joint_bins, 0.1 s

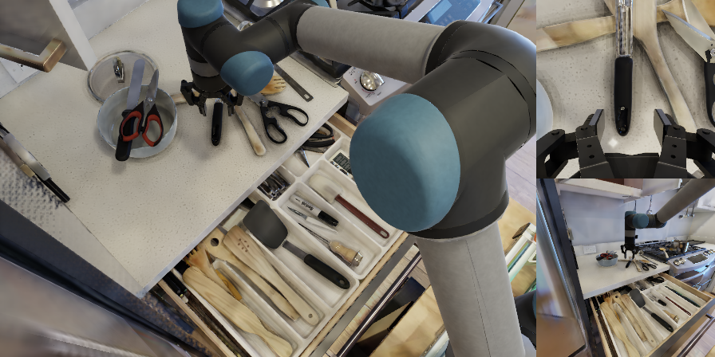R joints -188 -50 78 -119 -90 38, 734 27 76, 1 0 -100, -73 -68 0, 49. Camera 260 363 865, 31 -33 -89, -73 -68 0

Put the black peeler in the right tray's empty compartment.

128 129 126 129 128 129 147
